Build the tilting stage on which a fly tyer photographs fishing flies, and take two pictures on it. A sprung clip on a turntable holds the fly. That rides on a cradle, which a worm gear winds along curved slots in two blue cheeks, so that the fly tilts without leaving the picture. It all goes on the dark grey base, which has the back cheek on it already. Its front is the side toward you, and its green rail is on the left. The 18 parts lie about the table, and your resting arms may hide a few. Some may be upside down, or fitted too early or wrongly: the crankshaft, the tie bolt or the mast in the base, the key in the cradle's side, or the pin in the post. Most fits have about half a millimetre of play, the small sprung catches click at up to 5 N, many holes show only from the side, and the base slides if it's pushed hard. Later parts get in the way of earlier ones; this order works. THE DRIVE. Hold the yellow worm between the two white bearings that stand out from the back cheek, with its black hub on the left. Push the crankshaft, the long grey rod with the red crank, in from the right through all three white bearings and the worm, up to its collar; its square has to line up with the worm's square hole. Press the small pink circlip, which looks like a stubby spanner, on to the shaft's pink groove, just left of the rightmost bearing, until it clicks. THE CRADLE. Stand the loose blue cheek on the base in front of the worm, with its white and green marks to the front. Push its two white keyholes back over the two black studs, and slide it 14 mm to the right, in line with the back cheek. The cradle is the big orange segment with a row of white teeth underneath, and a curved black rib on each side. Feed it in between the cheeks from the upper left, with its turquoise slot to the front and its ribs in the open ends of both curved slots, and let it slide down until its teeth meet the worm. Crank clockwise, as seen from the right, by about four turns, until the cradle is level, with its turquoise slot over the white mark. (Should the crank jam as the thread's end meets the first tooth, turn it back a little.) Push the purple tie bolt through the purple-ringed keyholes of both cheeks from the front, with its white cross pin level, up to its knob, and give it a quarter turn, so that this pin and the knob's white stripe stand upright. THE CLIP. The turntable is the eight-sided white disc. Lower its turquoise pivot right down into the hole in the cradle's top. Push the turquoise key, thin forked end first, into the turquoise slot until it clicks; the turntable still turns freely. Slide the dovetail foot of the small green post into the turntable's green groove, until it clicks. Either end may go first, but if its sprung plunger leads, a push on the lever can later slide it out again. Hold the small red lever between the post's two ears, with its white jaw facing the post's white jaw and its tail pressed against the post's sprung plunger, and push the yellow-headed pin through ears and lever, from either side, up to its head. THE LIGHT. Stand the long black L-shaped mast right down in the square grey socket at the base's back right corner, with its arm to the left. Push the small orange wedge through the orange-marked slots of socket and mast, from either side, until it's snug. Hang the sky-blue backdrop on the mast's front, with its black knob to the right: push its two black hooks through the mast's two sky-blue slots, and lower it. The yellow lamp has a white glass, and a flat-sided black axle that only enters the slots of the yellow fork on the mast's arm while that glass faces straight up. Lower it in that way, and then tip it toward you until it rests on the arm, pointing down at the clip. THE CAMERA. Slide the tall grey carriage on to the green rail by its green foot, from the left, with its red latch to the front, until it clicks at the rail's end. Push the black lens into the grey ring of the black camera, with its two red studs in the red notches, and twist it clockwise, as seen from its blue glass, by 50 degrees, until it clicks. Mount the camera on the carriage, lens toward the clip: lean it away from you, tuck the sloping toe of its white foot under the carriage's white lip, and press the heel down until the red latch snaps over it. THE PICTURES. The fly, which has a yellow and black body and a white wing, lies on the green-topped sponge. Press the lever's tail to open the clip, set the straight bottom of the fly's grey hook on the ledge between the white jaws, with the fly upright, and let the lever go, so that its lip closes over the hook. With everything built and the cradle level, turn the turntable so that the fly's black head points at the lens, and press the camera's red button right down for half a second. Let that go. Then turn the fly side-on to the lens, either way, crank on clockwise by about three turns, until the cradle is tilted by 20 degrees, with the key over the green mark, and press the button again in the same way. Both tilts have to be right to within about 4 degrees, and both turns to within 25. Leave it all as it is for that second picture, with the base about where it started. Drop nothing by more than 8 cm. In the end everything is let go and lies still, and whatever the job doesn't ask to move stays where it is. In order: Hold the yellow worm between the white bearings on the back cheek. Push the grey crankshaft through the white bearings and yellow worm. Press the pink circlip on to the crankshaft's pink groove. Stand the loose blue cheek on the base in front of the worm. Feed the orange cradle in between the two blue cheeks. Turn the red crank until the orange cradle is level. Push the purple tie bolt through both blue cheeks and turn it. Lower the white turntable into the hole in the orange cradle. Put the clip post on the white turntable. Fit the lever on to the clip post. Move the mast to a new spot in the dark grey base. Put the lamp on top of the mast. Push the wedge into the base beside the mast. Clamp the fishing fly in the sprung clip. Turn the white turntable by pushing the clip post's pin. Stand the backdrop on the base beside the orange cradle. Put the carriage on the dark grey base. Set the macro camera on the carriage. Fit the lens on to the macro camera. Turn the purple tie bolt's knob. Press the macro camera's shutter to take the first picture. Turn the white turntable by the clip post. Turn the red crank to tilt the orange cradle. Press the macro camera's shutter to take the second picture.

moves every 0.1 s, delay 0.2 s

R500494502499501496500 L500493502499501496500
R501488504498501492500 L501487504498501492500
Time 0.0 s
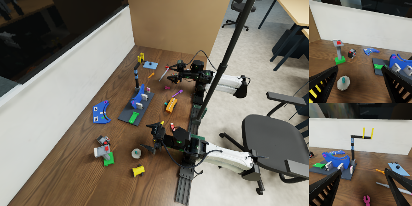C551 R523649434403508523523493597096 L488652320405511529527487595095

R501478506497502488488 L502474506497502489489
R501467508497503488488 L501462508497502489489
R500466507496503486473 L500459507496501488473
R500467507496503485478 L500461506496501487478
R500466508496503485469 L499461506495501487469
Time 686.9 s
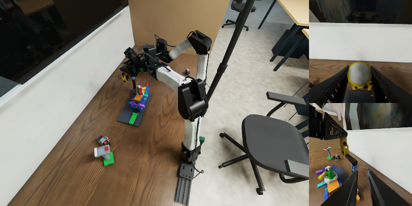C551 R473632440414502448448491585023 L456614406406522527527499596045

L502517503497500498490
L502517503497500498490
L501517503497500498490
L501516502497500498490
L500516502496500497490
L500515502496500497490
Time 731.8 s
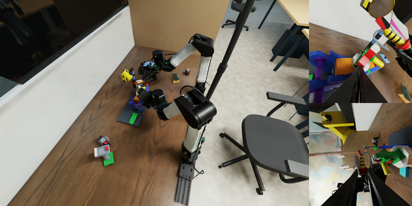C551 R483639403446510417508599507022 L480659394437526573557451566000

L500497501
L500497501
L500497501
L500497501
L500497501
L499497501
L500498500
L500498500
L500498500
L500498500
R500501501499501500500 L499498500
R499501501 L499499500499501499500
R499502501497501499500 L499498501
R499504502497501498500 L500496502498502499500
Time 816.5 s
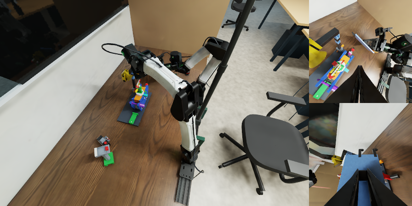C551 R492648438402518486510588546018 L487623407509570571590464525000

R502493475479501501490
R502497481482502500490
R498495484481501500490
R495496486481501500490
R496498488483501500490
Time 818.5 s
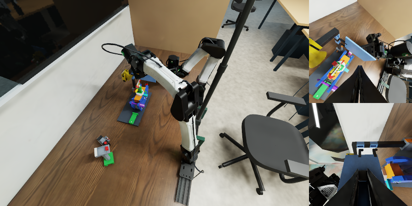C551 R485642424404505474504600503018 L487623407509570571590464525000

R496500503
R497500503
R499500502
hold
hold
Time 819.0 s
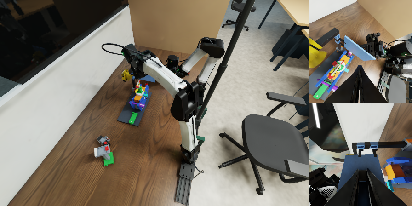C551 R484642425403504474504600502018 L487623407509570571590464525000

hold
R499500501
R499500501
R499499501
R499500501
hold
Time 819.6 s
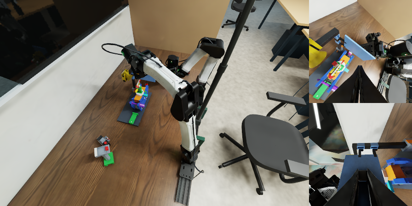C551 R484641425403504475504600502018 L487623407509570571590464525000

R499500501
hold
R499500500
hold
R499502500
hold
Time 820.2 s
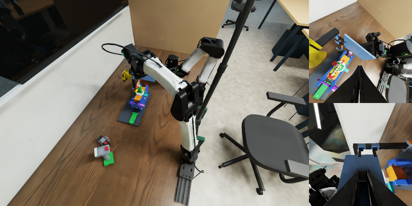C551 R484641425403504475503600502018 L487623407509570571590464525000

R499501500
hold
R499500500
hold
hold
hold
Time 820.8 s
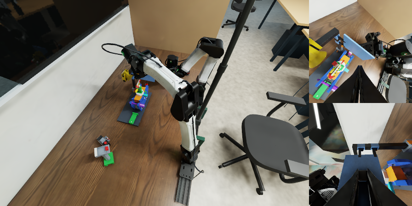C551 R483641425403504475504600502018 L487623407509570571590464525000

hold
R499499500
R499499501
R498500501
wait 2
R499500501
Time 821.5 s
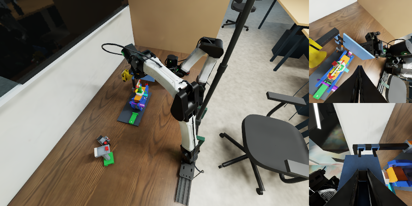C551 R483641425403504475504600502018 L487623407509570571590464525000

R498499501
R497500501
R497500501
R497500501
R497500501
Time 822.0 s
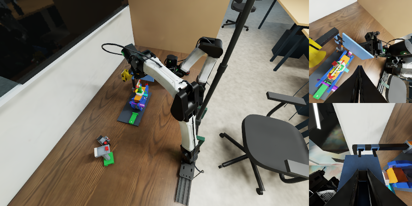C551 R482641426403504475504600502018 L487623407509570571590464525000

R497500501
hold
hold
hold
hold
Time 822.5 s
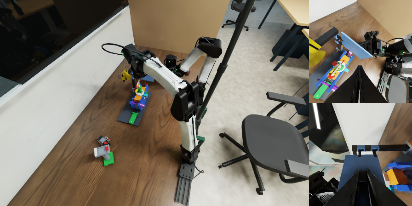C551 R481641426403504475504600502018 L487623407509570571590464525000

R498500500
R497500501
R496499501
R496499501
R496499501
R496500501
R496500501500501500490
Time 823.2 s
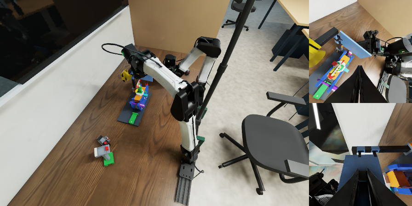C551 R480641427403504475504600502018 L487623407509570571590464525000

R496499501
R496499500
R496500500
R496501500
R497501500500500499490
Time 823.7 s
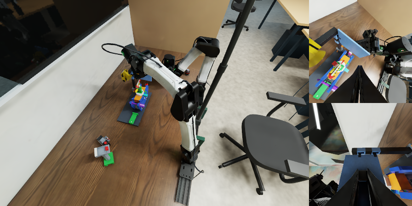C551 R478641427403504475504600502018 L487623407509570571590464525000

R497500500
R497500500
R497500499
R497501499
R498501499
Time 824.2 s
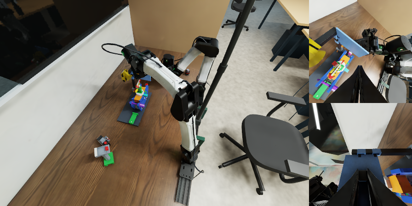C551 R477641427403504476504600502018 L487623407509570571590464525000

R499502499
hold
R499502499
R499502499
hold
R499503500
R499504500
R500505501
R500506501499500498490
R500506500
R500507500
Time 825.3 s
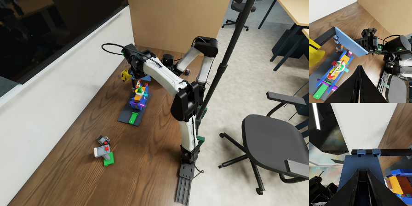C551 R476641427403504475504600502018 L487623407509570571590464525000

R500507500
R501508500
R501508499
R501508499
R502508499
R502507499
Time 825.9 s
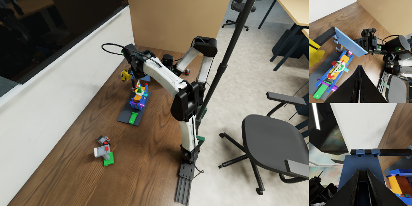C551 R476642427403504475504600502018 L487623407509570571590464525000

R502507500
R502507500
R502507499
R502507499
R502507499
R502506500
R502506500
R502505499
R502502499
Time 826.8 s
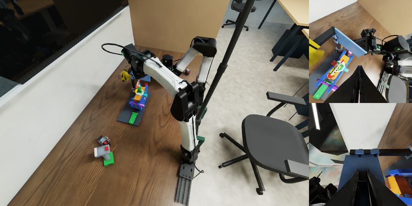C551 R476643428403505475505600502018 L487623407509570571590464525000

R502500499
R502500499
R502500500
R502500500
R502500500
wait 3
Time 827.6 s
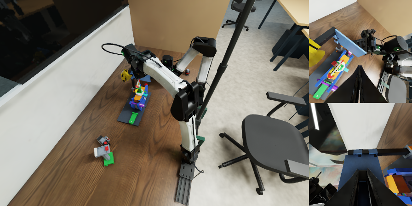C551 R476644427403505475505600502018 L487623407509570571590464525000

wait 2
R500500500500500500514
R500500500500500500512
R500498500500500501508
R498493500
R498494500
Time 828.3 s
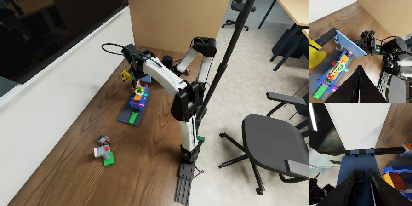C551 R477646427403508475508600500029 L487623407509570571590464525000

R498494500
R504494501
R509495503
R515496504
R517493505
R516493503
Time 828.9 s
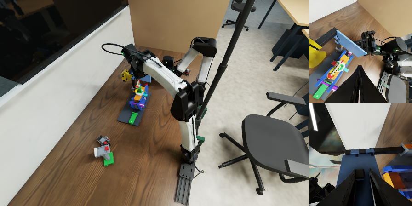C551 R479645428403507476507600500029 L487623407509570571590464525000

R514493502
R509494501
R508495501
R509496501
R511495502
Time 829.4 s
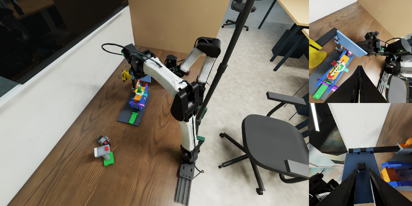C551 R483645429403506476506600501029 L487623407509570571590464525000

R511495502
R509495502
R506496501
R504496500
R503498500
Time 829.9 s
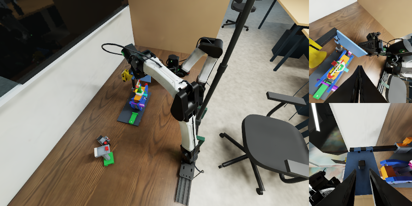C551 R486644430403506476506600501029 L487623407509570571590464525000

R502498500
R502498500
R502498501
R502498501
hold
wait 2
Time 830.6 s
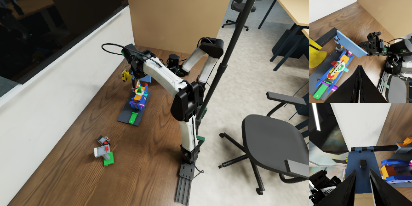C551 R487643430403505476505600501029 L487623407509570571590464525000

hold
R510499495500496501500 L499500496500496498500
R519497489499493502500 L498500492501492495500
R530494482499489504500 L497500488501488492500
R535490478499486505500 L498494485501486491500
R536490477499485504500 L498488485502485492500
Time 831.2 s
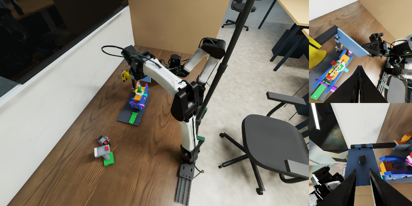C551 R492643428404504471504600501029 L486626406509570570587460529000

R534491472501484503500 L499487486502485492500
R533494467502483503500 L498490486502484491500
R532496465502484503500 L497491486502484491500
R527500462504485503500 L497492486502483490500
R522503458505485503500 L497491486502483490500
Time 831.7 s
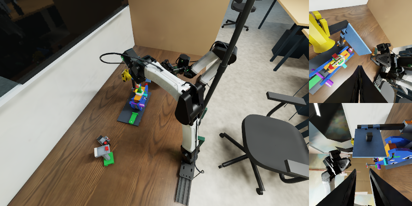C551 R507639418411499455497600503029 L485625402504569572575450543000

R518504457507486503500 L498491487501483490500
R510508457508488504500 L497491487502483490506
R504508457510490506500 L497491487502483490506
R499512459511493505500 L497492486502483490505
R492514463512496506500 L497491487502483490506
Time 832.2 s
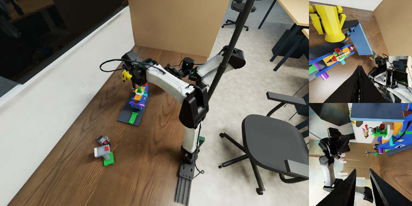C551 R515641399423499436492599509029 L484624398499568573559441555001

R486516465512498506500 L496491487502483490506
R482518466513499506500 L496492486502483490505
R478514467514500508500 L496492485503483490506
R473509468515501510500 L496492485503483490506
R471508469515501511500 L497492485503484490500
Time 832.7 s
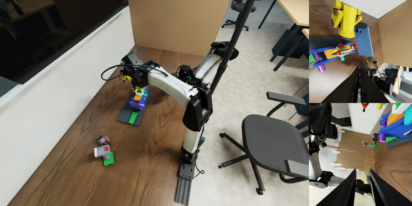C551 R514649382431507428487597522029 L482624394494567574539433564006

R469509469517501512500 L496493484503483490500
R468511469518500512500 L495493482503482489500
R472508475516501511500 L496493484503484490500
R472510476518500510500 L495493482504482489507
R470511474520500510500 L495494480504480488507
